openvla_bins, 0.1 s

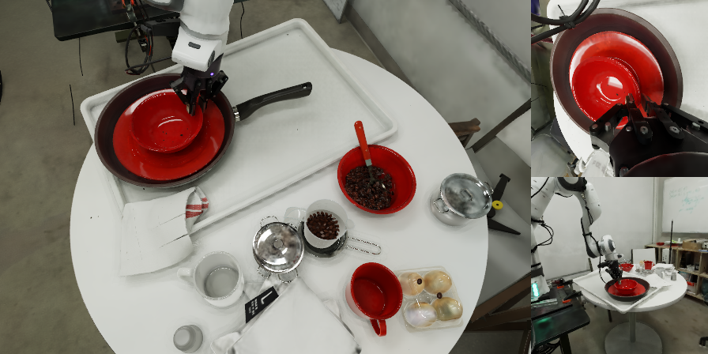R -159 -158 785, -25 58 78, 80 -33 50, 22. Camera 688, 1 -46 -89

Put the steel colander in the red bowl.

133 128 117 128 128 128 75
